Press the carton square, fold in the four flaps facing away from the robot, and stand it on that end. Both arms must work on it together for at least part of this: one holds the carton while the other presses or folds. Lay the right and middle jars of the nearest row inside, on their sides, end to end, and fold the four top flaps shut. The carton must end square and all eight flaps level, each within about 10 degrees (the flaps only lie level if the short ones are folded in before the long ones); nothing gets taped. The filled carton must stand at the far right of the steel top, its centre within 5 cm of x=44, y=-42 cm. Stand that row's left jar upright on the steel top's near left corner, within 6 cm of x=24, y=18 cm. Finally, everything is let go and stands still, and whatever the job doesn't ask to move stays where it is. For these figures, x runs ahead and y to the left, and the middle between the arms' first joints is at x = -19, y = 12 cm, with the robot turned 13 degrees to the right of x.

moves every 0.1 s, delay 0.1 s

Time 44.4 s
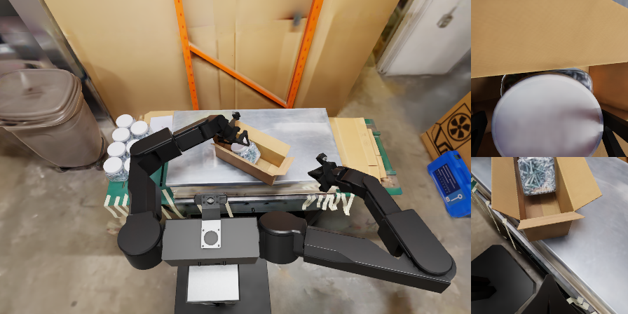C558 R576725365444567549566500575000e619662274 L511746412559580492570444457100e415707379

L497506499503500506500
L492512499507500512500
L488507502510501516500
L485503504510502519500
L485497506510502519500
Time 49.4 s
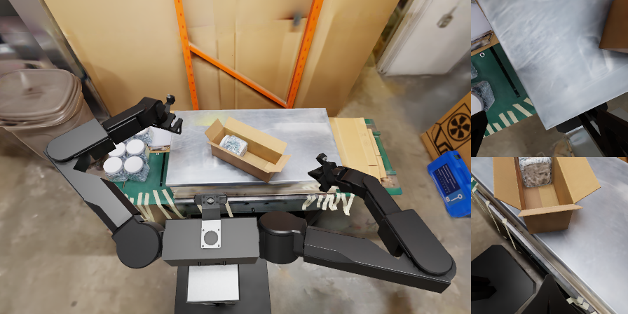C558 R576725365444567549566500575000e619662274 L431724414515598514593491464099e375664349

L472503495499498502500
L474505496499497502500
L471507497500498503500
L462508496500497502500
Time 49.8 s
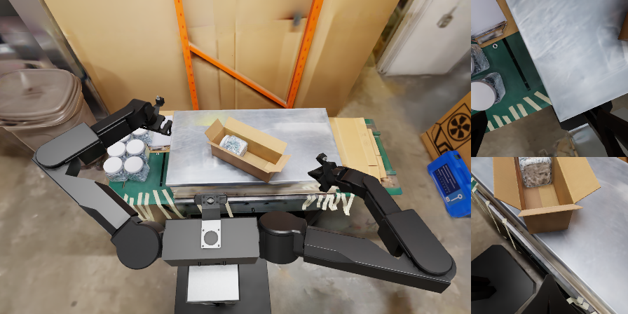C558 R576725365444567549566500575000e619662274 L420725413512598514594493466099e370664343

L460511496499496502500
L461513498499495503500e488504486
L466513498499496502500
L466516498500497502500
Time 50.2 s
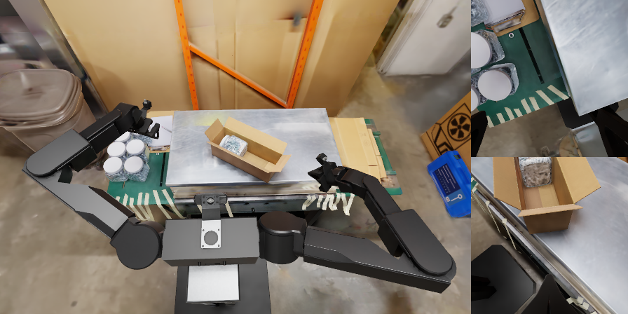C558 R576725365444567549566500575000e619662274 L407729410509599513595495469099e365666337

L466519499500496502500
L469521497499496502500
L472526497499498502500
L473532496
